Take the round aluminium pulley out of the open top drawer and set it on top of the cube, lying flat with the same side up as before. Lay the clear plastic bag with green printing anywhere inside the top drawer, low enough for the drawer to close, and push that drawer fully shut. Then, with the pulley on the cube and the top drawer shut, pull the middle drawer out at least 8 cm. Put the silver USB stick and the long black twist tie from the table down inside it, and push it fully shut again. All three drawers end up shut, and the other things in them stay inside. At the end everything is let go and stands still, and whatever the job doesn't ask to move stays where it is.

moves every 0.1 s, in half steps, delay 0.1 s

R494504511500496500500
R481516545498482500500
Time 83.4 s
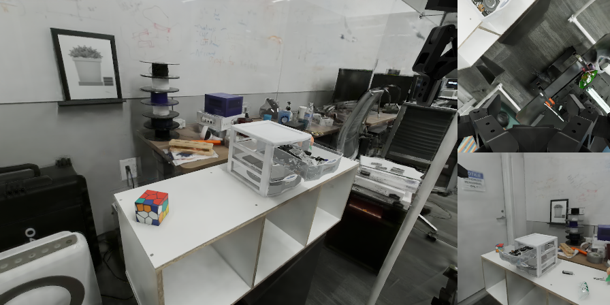C522 R585510333499600501600501494085

R460536590498464502500
R435566640496442503500
R413600682497422505500
R396634706497410507500
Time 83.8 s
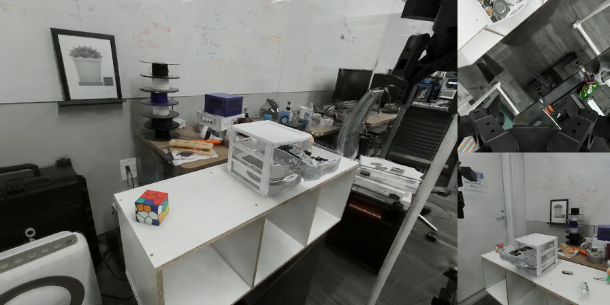C522 R580515345498600500599502510085

R416614663497426505500
R411634662497424507500
R414644647497428507500
R418646636497430507500
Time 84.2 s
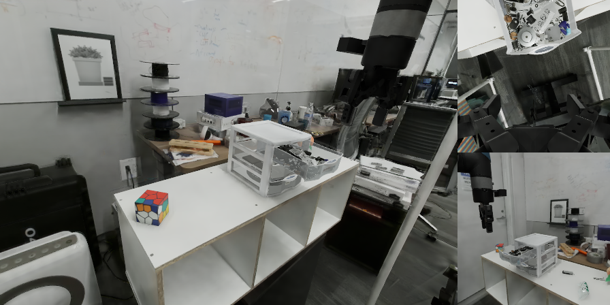C522 R569530366496600498590505542085

R433628608499442504500
R452592571498460502500
R472558541498476502500
R484532520498488500500
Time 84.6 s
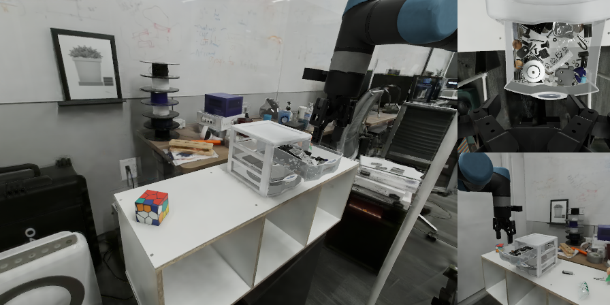C522 R562544379495600496579507561085

R491516508498494500500
R495508503
R496504499
R498504498
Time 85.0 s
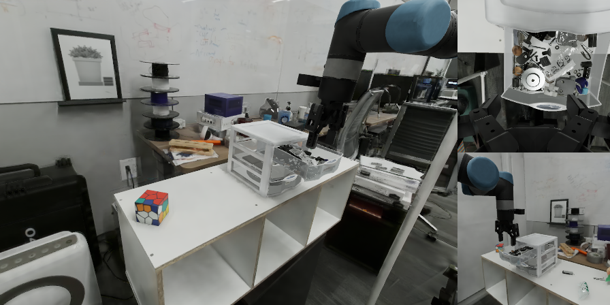C522 R561545380494600495577507563085

hold
hold
hold
hold
R496508503500500500460
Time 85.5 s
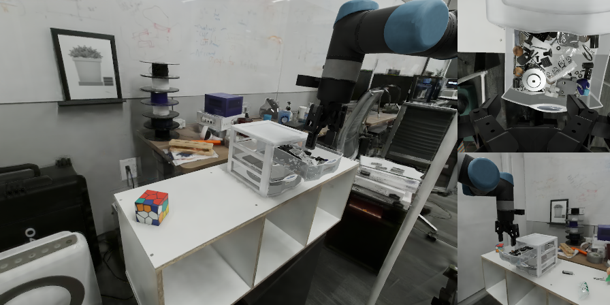C522 R560546380494600495577507563085

R491516508500500500460
R490524510500500500460
R488532511
R490536510502500500463
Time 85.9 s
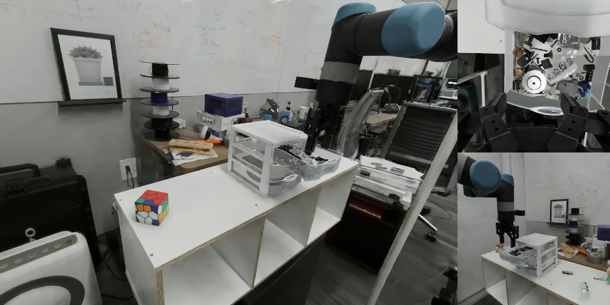C522 R559548381494600495577507564056

R489538508502500500478
R493542506500500500488
R495542503500500500488
R496542501
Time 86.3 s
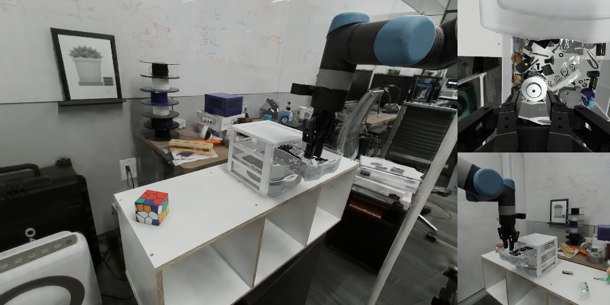C522 R558552382494600496577507564033

R498542498
R498536498
R500530498
R500522498
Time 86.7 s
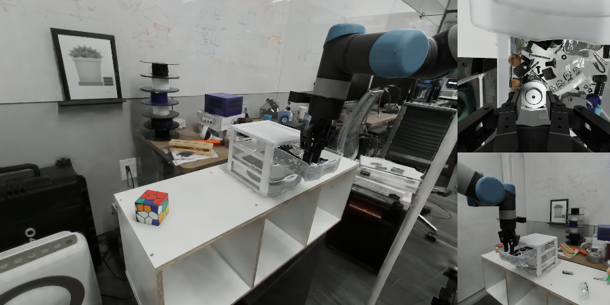C522 R558557382494600495577507564033

R500514498
R500508498
R500506500
R500504500500500500467
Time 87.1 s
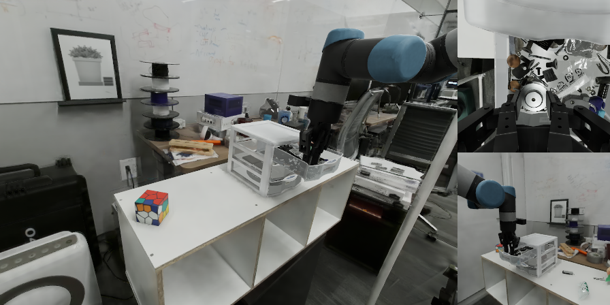C522 R558558382494600495577507564033

R500502500500500500467
R500502500500500500467
hold
R502490500500500500476
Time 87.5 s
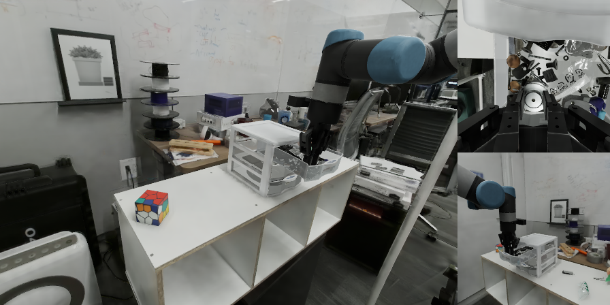C522 R558558382494600496577507564024

R502480500500500500476
R504450501500494500476
R505420503500486500490
R477394507502470500490
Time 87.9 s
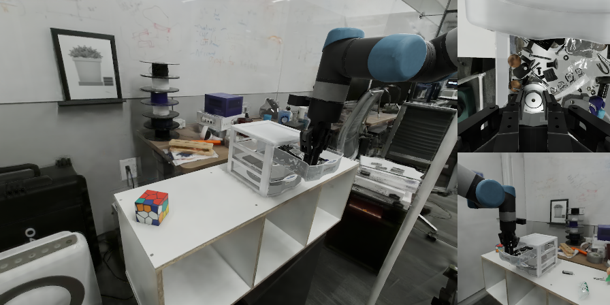C522 R558556381495600495576507565024

R451376508502456500490
R426380509504446499490
R409392507504438499490
R422416506504442499490
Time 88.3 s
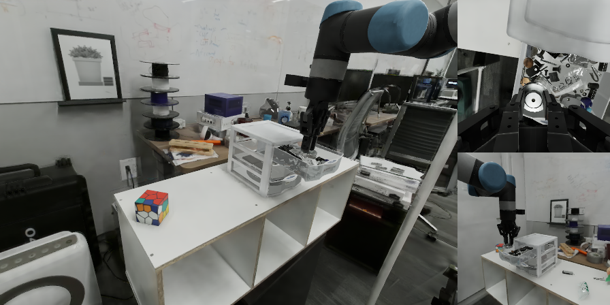C522 R552542382496600495563507577024

R435440503502448500490
R458460503502464500490
R476476503502476500490
R486486503500488500490
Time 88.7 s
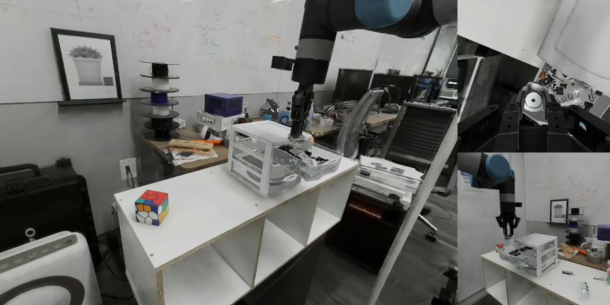C522 R544536382497600495547506588024

R495490503500494500490
R496492503
R498494502
R498494502
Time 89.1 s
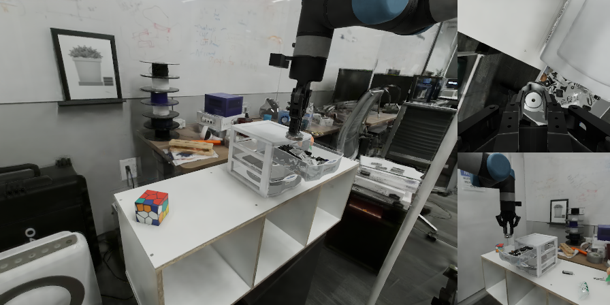C522 R544535383497600495544506589024

R500496500
hold
hold
hold
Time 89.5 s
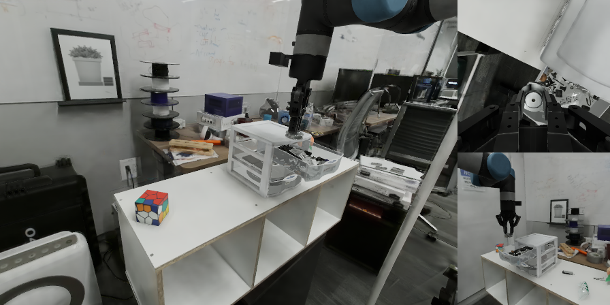C522 R543535383497600495544506590024

R480506502500496500490
R425520503502486500490
R343544500502472500490
R252574486502456500490
R280568485502462500490
R227596455502454500490
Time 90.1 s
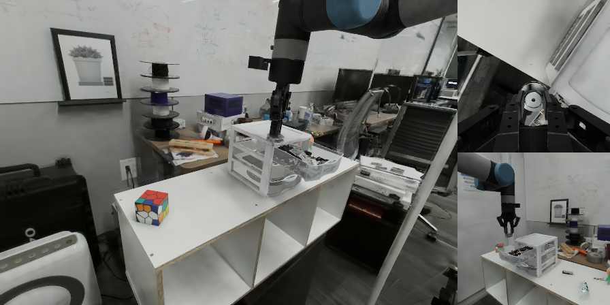C522 R524540383498600495533506594024

R295576459502464500490
R252602427502458500490
R311582437502468500490
R281604409502462500490
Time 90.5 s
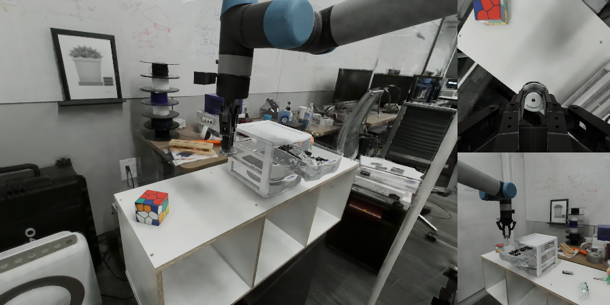C522 R496550377499600495517505598024

R281612391502462500490
R328590409500470500490
R360578419500474500490
R413552445500484500490
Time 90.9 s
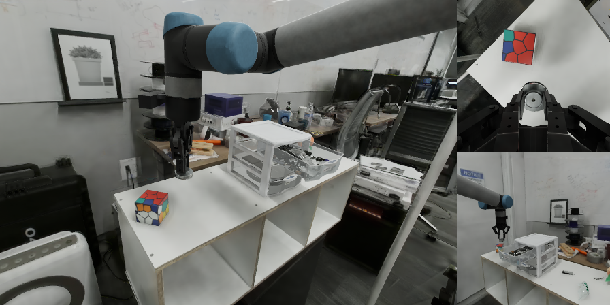C522 R473562365500600496503504600024

R448532466500490500490
R472520481
R486510491
R493506497
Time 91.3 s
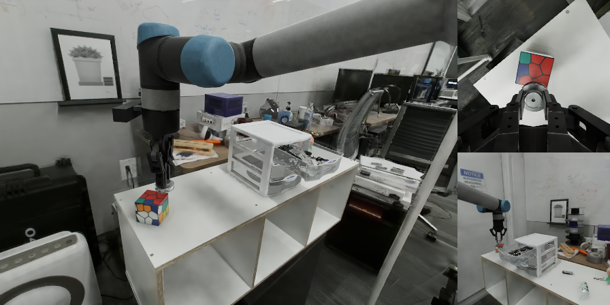C522 R467565361500600496498504600024

R496504499
R498504500
hold
hold
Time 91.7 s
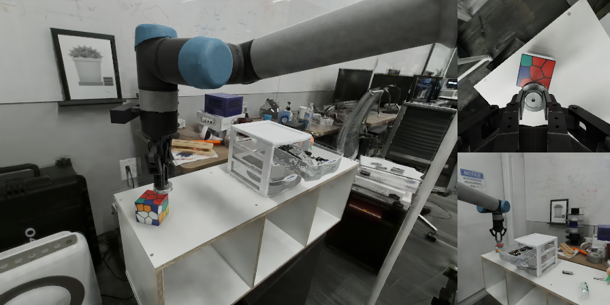C522 R466566361500600496498504600024

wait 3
R490500500
R480500500
R469504500
R463506500
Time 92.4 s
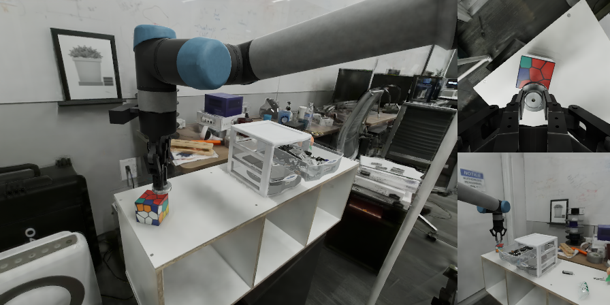C522 R465566361500600496498504600024

R465516499
R467522499
R477528499
R485530497
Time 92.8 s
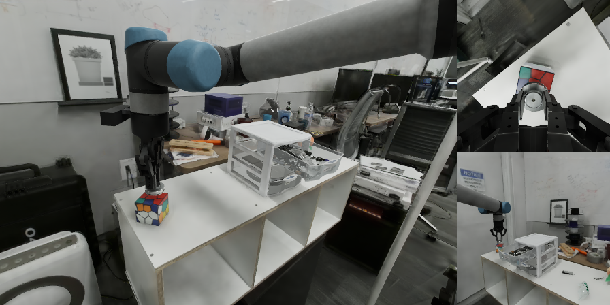C522 R460568361500600496498504600024

R491526498
R496520499
R498516498
R500512498
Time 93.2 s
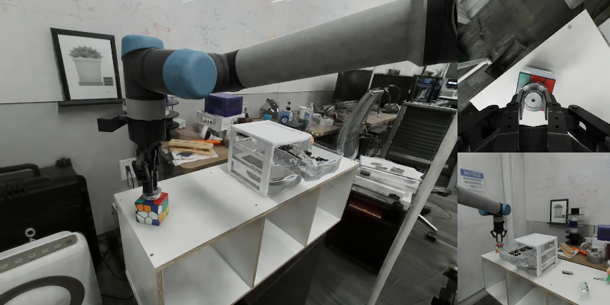C522 R459570361500600496498504600024

R500508498
R500506498
R500504498500500498540
R502504498500500498540
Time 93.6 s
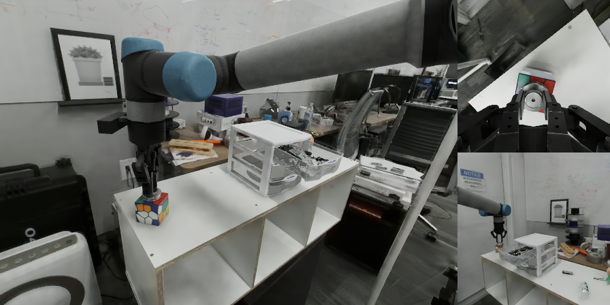C522 R459571361500600496498504600024

R500492498500500498540
R500480500500500500540
R500450502500508500531
R503422504502514500516
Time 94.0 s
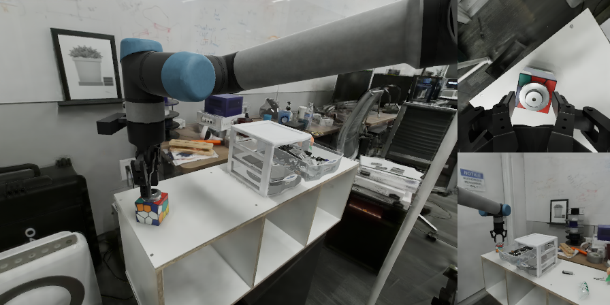C522 R459571361501600495498505600063

R516388519502520502500
R530362537502526502500
R551354559504528501500
R567352576504530501500
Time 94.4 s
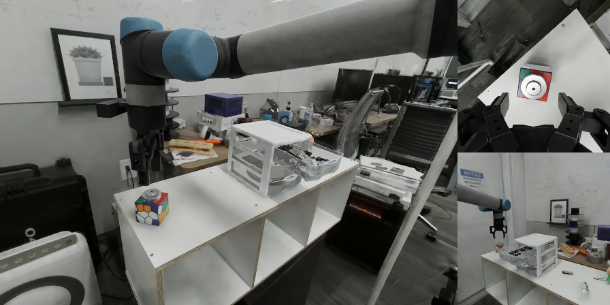C522 R461559363500600496507504600064

R557384566504524501500
R567390574504524501500
R572392581502524502500
R583388593502526502500
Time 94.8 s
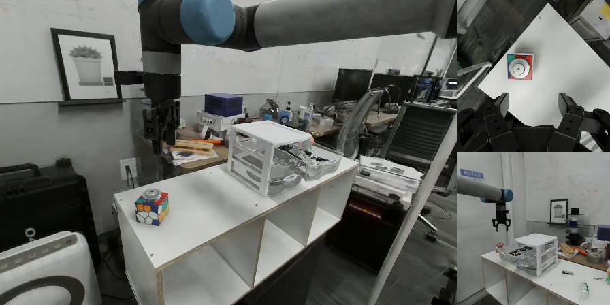C522 R469546371500600497517503598064

R593382603502528502500
R574404583502522502500
R577404586504522501500
R582402589504524501500
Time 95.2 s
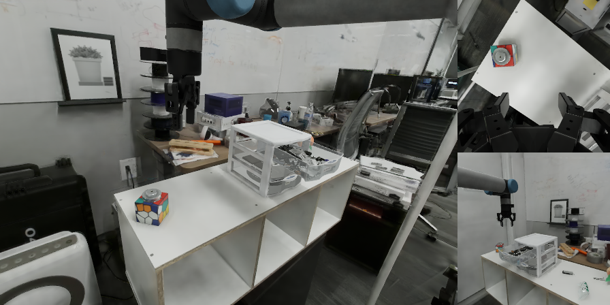C522 R478535382500600497527503596064

R590396598504526501500
R598390606504528499500
R579410584504522499500
R581410585504524499500
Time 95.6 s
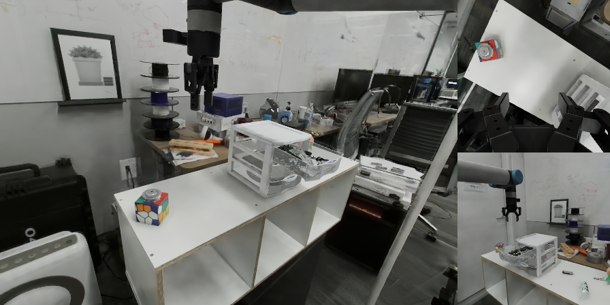C522 R488524393500600498537502593064

R584410589504524501500
R592404599502522502500
R600400608502520502500
R579422586502514500500
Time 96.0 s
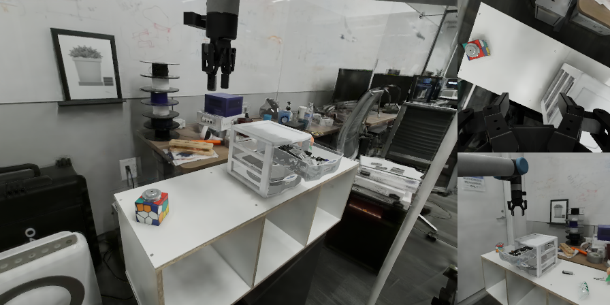C522 R497514403500600499545501589064

R573430577502510500500
R568436572
R557446560
R547456549
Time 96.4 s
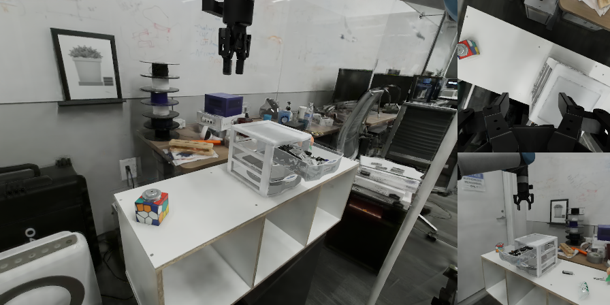C522 R506506412500600500549500587064

R534470534
R523482522
R515490513
R510494508
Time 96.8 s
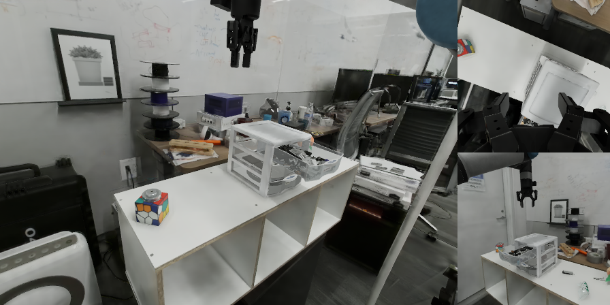C522 R509502416500600500549500587064

R507496505
R507496505
R505496505
R505496503
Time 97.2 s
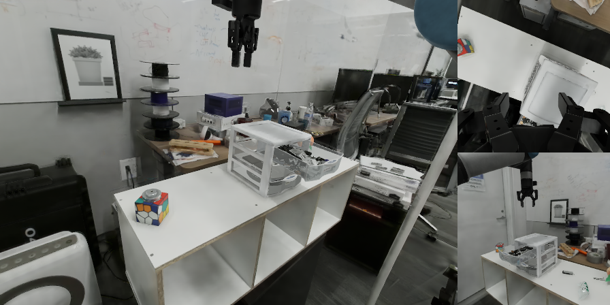C522 R510502416500600500549500587064

R502496502
hold
hold
hold
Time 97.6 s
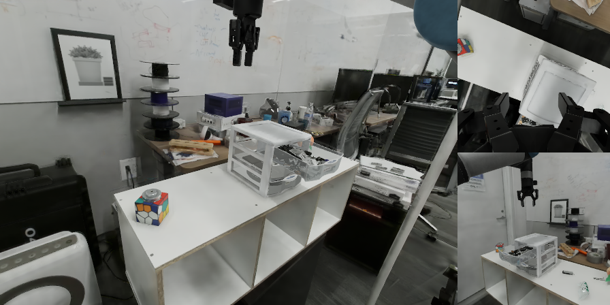C522 R510502417500600500549500587064

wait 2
R506510509
R526530535
R558560574
R602598616
R650634650
R630612624
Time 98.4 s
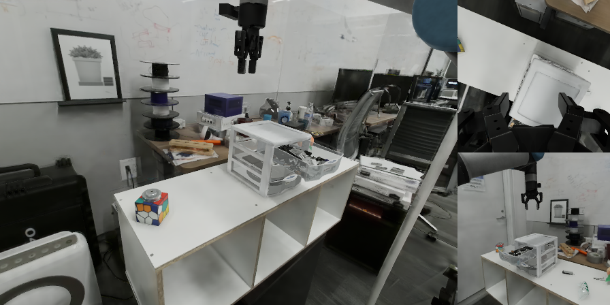C522 R518511427500600500549500587064

R667636635
R706660637
R674630607
R712656607
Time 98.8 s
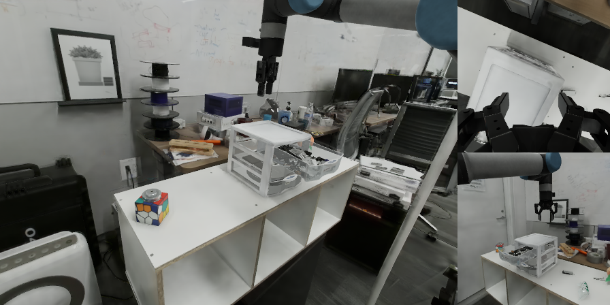C522 R539529444500600500549500587064

R660614573
R698640569
R731660558
R693630541
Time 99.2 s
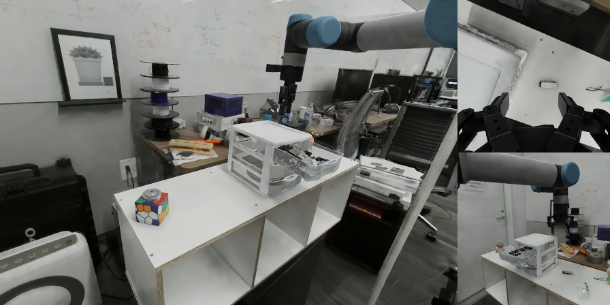C522 R561546454500600500549500587064

R714642527
R717642510
R670608501
R665606490
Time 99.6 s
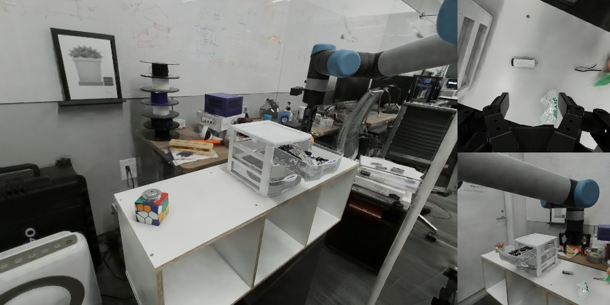C522 R587564457500600500549500587064

R644590484
R617572482
R583546485
R549524490
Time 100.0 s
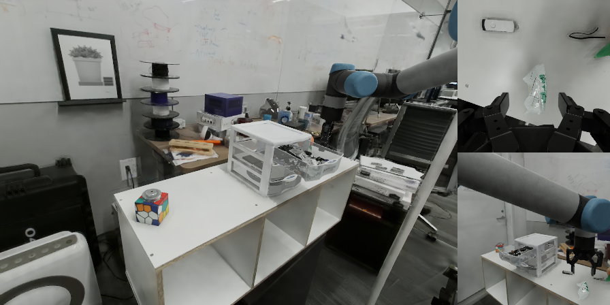C522 R603575456500600500549500587064

R525508495
R512500498
R506496499
R504494499
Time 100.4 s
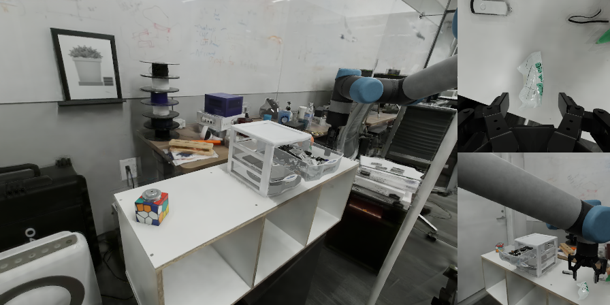C522 R606577455500600500549500587064

R502494500
R500494500
R500496500
hold
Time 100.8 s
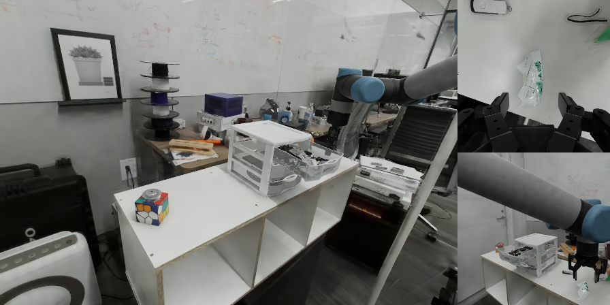C522 R606576455500600500549500587064

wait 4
R492510502
R487518505
R483526506
R481534508498502500500
R483540506
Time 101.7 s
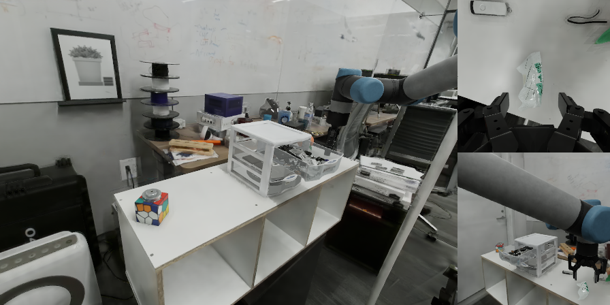C522 R605578455500600500549500587064

R485544505
R487546505
R488546502
R490546502
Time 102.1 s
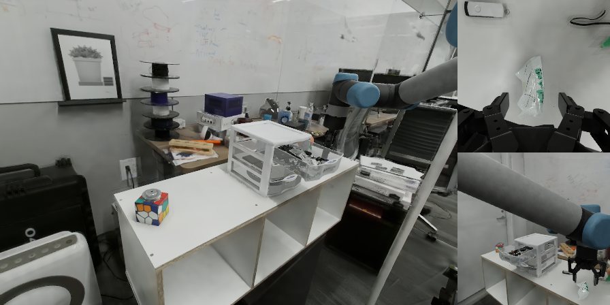C522 R604582456500600500550500587064

R492546500
R494542499
R493538497
R493530497
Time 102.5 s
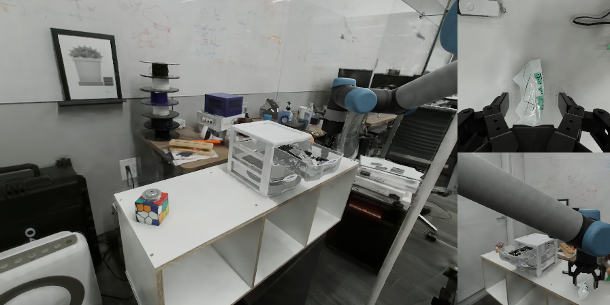C522 R604586456500600500550500587064

R493522497
R493518497500500500460
R493514497500500500460
R493512497500500500460
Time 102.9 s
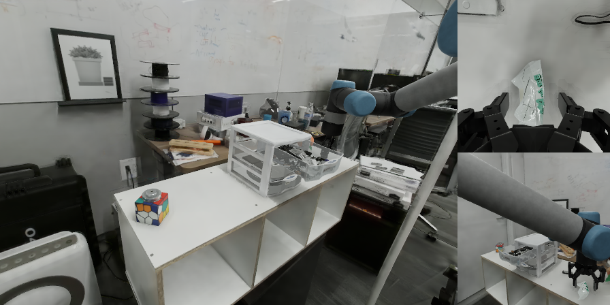C522 R604587456500600500550500587064

R495512497
R495510497498500500460
R495508497498500500465
R497496496498500500474
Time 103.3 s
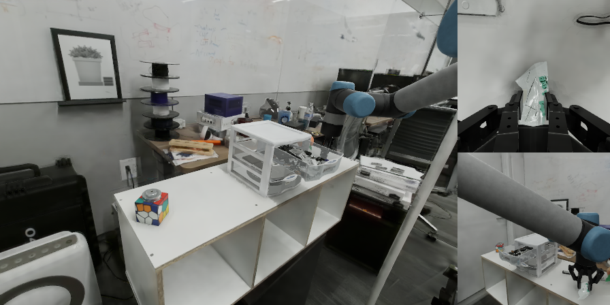C522 R603588456500600501550500587026

R498484498498500500474
R497452495500486500474
R494422491504470499490
R482386473508454500490
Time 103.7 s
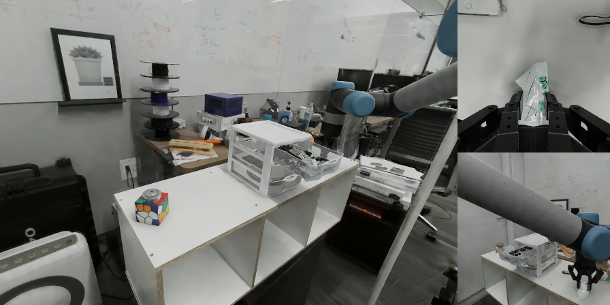C522 R603586456500600500548500588026

R471360457510442500490
R458350435511436502490
R448346419513434501490
R457380431508448500490
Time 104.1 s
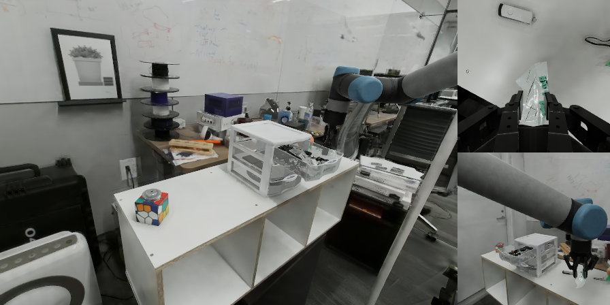C522 R599571450499600503526497597026

R453386422510448500490
R447388413510448500490
R438382401510442500490
R432376388511438502490
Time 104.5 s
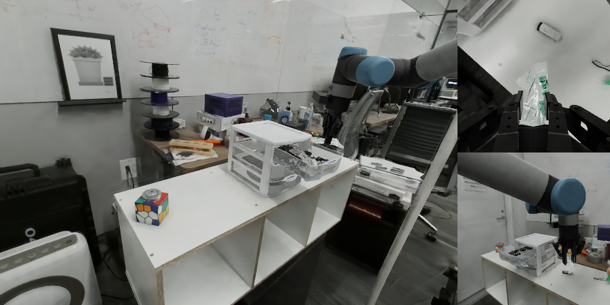C522 R593558440498600507504493600026

R445402411508450500490
R443404406508448500490
R441404402508446500490
R432398390510442500490
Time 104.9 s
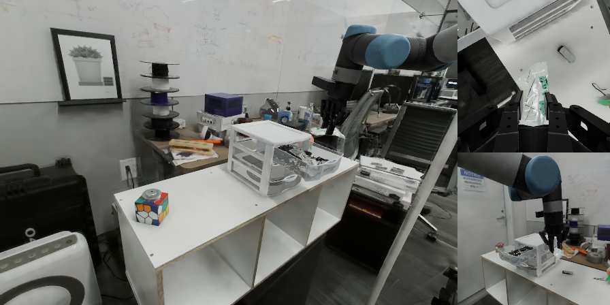C522 R586546429496599509481490598026

R426390379511436502490
R441412404508450500490
R440412400508450500490
R438410397510448500490
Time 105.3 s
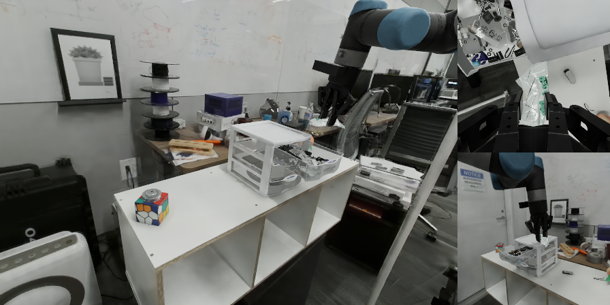C522 R578535416493599512459486590026

R438412397508454500490
R438414397506462501490
R450430417504474501490
R462444434504486501490
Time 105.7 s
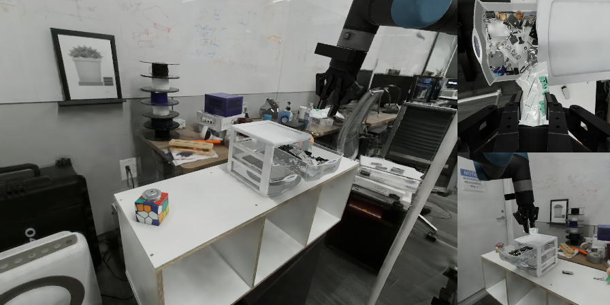C522 R570526404490599513443484581026

R477462458502492502490
R486476474
R495484485
R498488492
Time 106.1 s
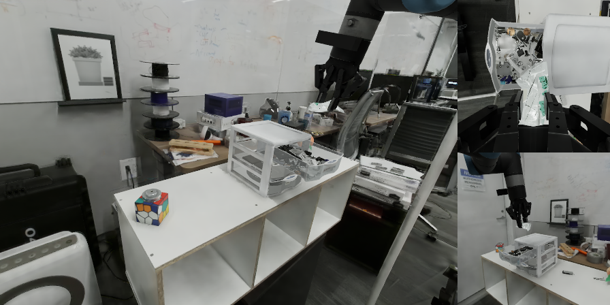C522 R567522400489599513441483579026

R499490494
R501492496
R502492498
R502494498
